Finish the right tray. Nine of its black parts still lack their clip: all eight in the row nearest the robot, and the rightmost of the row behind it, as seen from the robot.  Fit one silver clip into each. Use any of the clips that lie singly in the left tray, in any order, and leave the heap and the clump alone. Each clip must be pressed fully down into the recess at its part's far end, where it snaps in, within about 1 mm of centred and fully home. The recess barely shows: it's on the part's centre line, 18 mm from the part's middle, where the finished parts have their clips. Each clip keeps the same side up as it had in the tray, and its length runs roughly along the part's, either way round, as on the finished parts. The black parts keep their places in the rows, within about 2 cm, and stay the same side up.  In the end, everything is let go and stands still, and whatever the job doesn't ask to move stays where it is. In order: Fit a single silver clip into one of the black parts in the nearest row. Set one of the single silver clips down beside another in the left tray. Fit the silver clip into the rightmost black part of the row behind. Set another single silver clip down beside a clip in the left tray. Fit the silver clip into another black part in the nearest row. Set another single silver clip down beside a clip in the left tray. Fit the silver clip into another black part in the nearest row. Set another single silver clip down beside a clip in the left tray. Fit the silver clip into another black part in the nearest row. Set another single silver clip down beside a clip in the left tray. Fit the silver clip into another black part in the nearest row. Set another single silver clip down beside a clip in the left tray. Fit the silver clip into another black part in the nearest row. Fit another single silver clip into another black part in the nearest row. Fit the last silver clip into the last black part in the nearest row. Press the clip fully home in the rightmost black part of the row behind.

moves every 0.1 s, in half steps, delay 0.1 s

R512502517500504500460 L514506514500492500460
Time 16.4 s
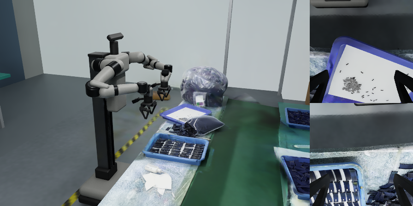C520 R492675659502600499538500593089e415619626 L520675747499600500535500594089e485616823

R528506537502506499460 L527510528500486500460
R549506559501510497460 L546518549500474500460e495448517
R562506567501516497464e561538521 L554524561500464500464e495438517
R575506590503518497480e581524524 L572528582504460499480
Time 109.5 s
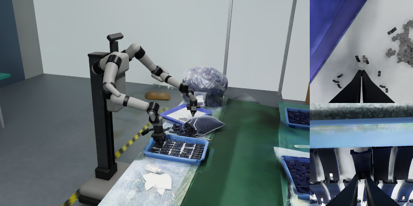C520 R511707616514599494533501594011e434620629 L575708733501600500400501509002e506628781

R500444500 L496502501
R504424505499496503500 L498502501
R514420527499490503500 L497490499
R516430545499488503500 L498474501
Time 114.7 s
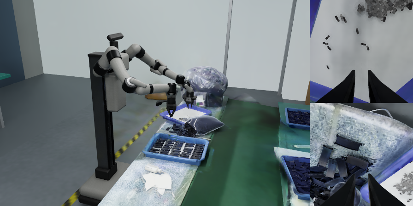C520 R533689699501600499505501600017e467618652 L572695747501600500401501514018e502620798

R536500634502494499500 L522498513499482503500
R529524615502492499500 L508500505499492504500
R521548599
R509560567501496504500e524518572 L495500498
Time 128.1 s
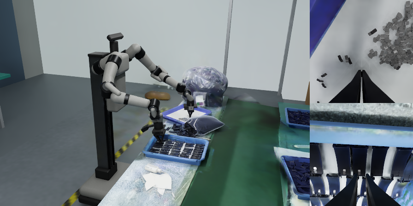C520 R513699624515599498523499597011e434618629 L570708734501600500400501506002e504629786

R516432545498492505500 L496474501
R516458569498490507500 L494468500501512502500
R522470577498490505500 L494468500501524502500
R526480582499490504500 L484470497500542500500
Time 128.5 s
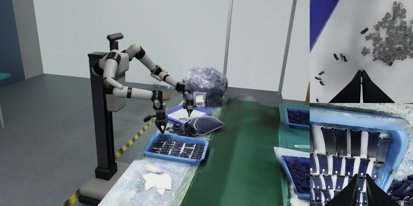C520 R515691636510599498518500598011e438613629 L567705733499600500401499514002e504627789

R529486581499490503500 L471474498502556499500
R530490583499490503500 L456482497503564501500
R527492580499492504500 L451484499502564499500
R529492579499492504500 L450486497502564499500
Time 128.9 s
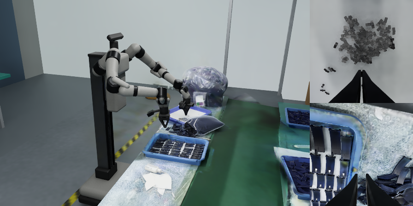C520 R520690654506600499511500599011e445613632 L558702731499600499417499555002e503621795

R530490578498492505500 L452490496501564497500
R529492581499492503500 L454492495501564497500
R528492583499492503500 L452494492501566497500
R521494571 L457498492499566498500
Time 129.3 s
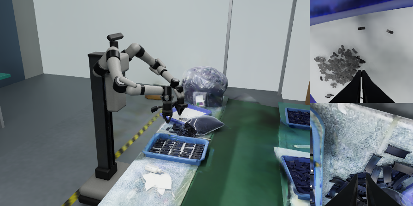C520 R524690668504600500507500600011e453613637 L548702729498600500447499585002e502618800

R520492561 L461502491499566498500e498498505
R513492529 L475508496499554498500e500506500
R506496504 L482512496499544498500
R501498491 L490514497499530498500
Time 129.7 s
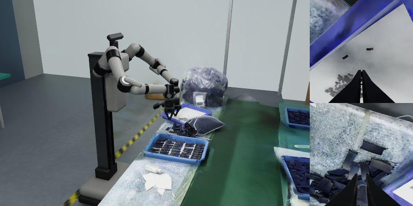C520 R527689679503600501505499600011e458614641 L540704728499600501492499600002e502617800

R501498491 L498508494499518498500
R501496491 L501508496500508500500
R501496491 L499508498
R500496494 L499506498
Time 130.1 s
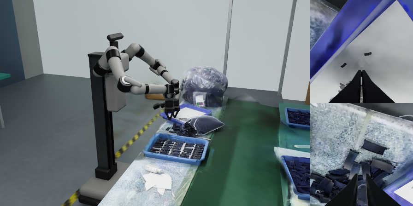C520 R528689679503600500505500600011e458614641 L540706728500600501499499600002e502618799

L501504497
hold
hold
hold
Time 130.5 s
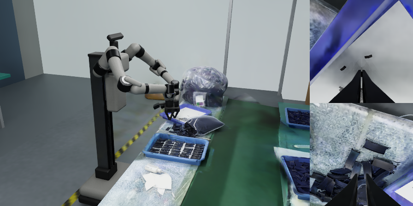C520 R528689678503600499505501600011e458614641 L539707727499600501499499600002e502619799

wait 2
R500500500500498500507 L502498499499500498510
R501500502500500500507 L502498499499500498510
R501500502500500500505 L503482509500502500506
L504464516500504500500
